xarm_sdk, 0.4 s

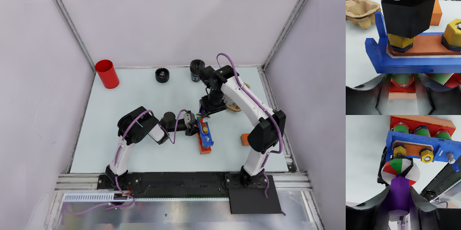R 268 -100 211, -1 3 -100, -96 -28 0, 26. L 273 -102 70, 14 -99 -6, -99 -14 -2, 36. Camera -183 30 969, 51 1 -86, 0 -100 -2
right.set_servo_cartesian([267.6, -100.0, 210.6, 179.9, 1.6, -73.7])
right.set_gripper_position(252)
left.set_servo_cartesian([273.4, -101.9, 69.7, -162.3, -86.4, -99.5])
left.set_gripper_position(345)

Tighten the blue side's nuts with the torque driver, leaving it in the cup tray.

right.set_servo_cartesian([265.5, -108.1, 221.8, 181.0, 0.3, -37.0])
right.set_gripper_position(124)
left.set_servo_cartesian([273.3, -102.0, 69.7, -160.9, -86.3, -100.9])
left.set_gripper_position(198)
